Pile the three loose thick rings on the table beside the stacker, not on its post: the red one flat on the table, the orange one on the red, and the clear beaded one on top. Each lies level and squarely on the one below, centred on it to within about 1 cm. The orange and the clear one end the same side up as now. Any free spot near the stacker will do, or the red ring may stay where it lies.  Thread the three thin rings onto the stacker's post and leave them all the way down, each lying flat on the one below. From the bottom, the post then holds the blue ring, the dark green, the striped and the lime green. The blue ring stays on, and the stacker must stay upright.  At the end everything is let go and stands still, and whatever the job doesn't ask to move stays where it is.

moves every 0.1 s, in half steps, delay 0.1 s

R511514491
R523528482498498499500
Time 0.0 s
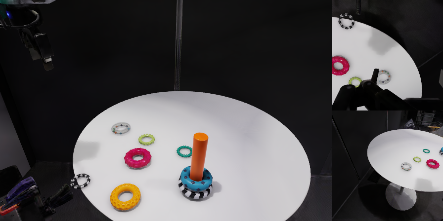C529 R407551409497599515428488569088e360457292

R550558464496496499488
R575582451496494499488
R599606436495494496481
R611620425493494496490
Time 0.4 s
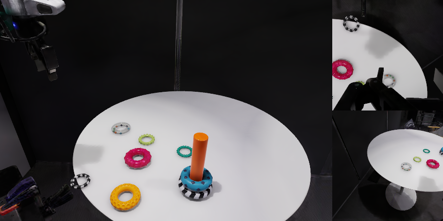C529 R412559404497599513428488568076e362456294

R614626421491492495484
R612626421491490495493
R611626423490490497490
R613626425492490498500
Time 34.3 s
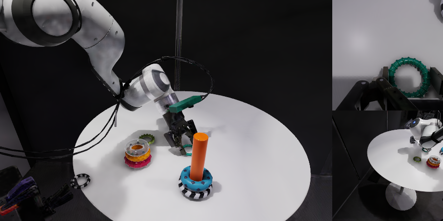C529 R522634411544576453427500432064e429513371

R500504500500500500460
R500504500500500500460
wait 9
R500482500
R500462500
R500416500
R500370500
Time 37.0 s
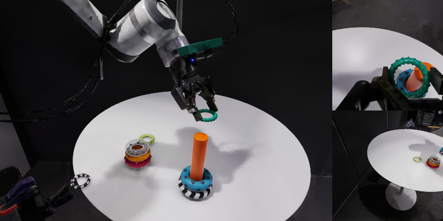C529 R527577377544575451425501434064e416470345

R471544461502494507490
R477542486501494504490
R484524497
R492510499
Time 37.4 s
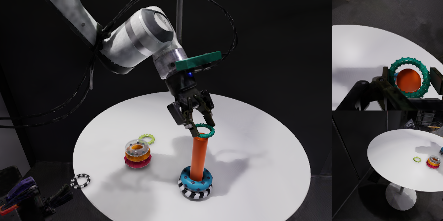C529 R524584369543576452426499432064e416468342

R496500501
R496494501
R496492499
R496492499
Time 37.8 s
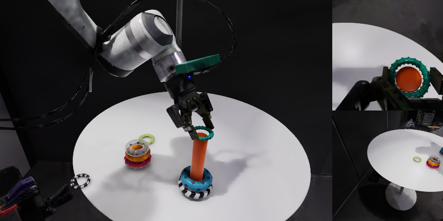C529 R524585370543576452427499432064e416469342

R496492499
R495492496
R495494496
R495494496
R497496497
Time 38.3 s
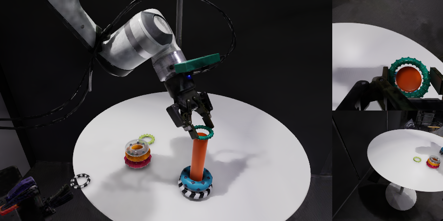C529 R524585370544576452427499432064e416468342

hold
hold
hold
hold
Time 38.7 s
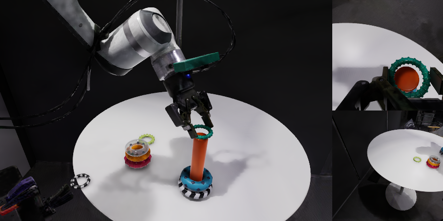C529 R523584369544577453427499432064e415468341

hold
R506506500
R508510501
R508518501
R506524500
R506532502
R508538502
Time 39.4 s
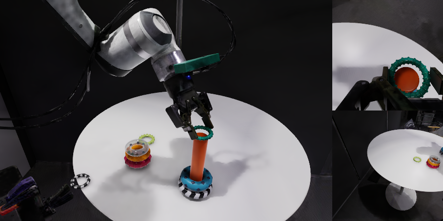C529 R523585369544577453427500431064e415468341

R507544504
R510546503
R510558503
R510570503
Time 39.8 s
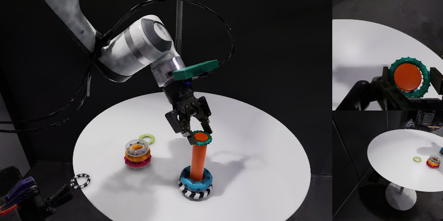C529 R523589369544577453427499431064e417469343

R510582503
R510592503
R511598504
R513600504
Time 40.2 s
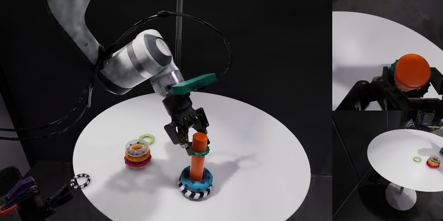C529 R522600369543577454427499431064e420473346

R518598504
R520596504
R522586505
R519576506
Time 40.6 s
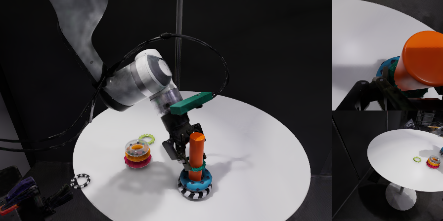C529 R521613368543578454427499431064e424479350

R521552507
R523532507
R523516507
R523508507
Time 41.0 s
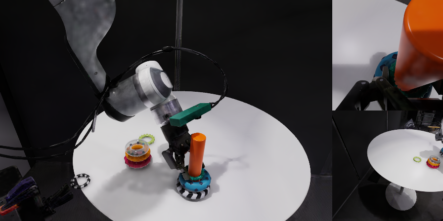C529 R520620368542578453427499432064e427483353

R521506507
R521508507
R517508506
R511508504
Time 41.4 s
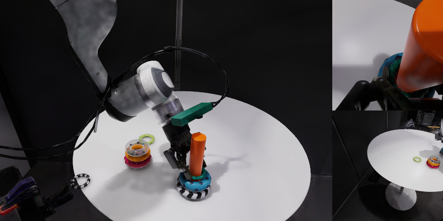C529 R522620369543577453427499432064e428484353

R506506502
hold
hold
hold
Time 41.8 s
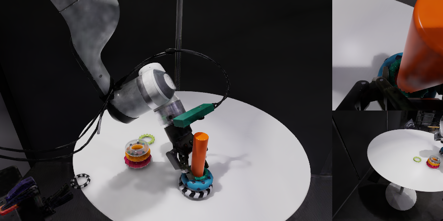C529 R524621369544577453427500432064e428485354

hold
hold
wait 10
R498498499500502500523
R498498499500502500523
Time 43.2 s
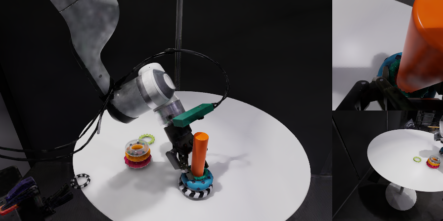C529 R523621369544576453427500432064e428486354

R498498499500500500523
R498498499502500501514
R488484511502500501505
R480468523
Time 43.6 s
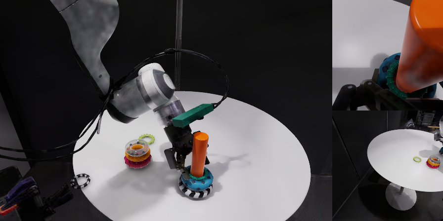C529 R523621369544576452427499432087e428485354

R448440542
R420416558
R372426544
R334444526
